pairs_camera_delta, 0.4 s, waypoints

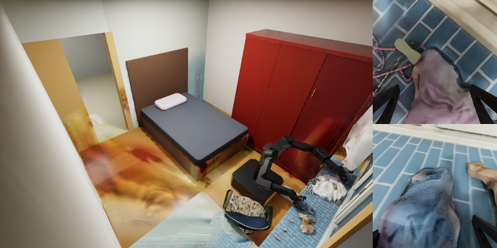R 1212 857 1895, 64 76 -12, -62 42 -66, 99. L 1833 632 2140, 51 68 53, -13 67 -74, 100. Base. Camera 1852, 0 -79 -61

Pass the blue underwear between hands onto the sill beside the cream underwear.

R: position x=-9 y=-20 z=+0 rotation rx=-0.1 ry=-0.1 rz=-0.2 grip=+1 | L: position x=+5 y=+20 z=+16 rotation rx=+0.0 ry=-1.0 rz=-0.5 grip=+1 | base forward=+0 left=+0 turn_left=+0.0
